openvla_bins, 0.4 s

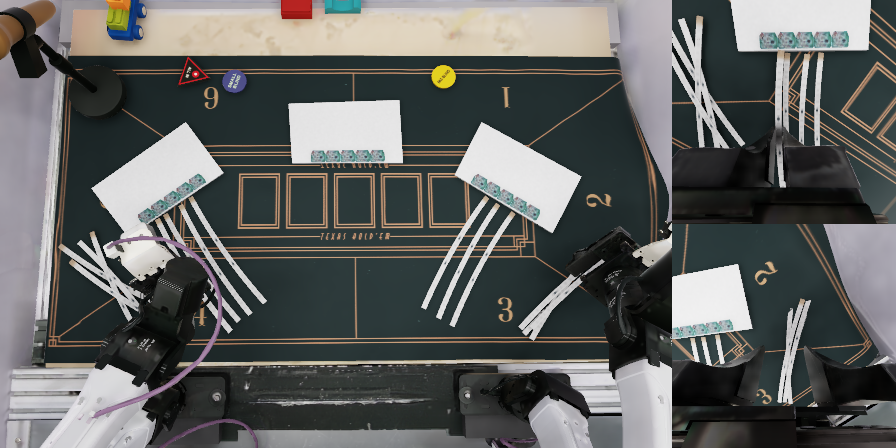R 454 73 737, 39 -41 82, 76 65 -4, 65. L -273 87 764, -33 -45 83, 83 -55 3, 9. Camera 813, 1 -12 -99

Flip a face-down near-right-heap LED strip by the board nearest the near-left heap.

128 128 128 129 128 128 178 125 132 136 124 128 127 4
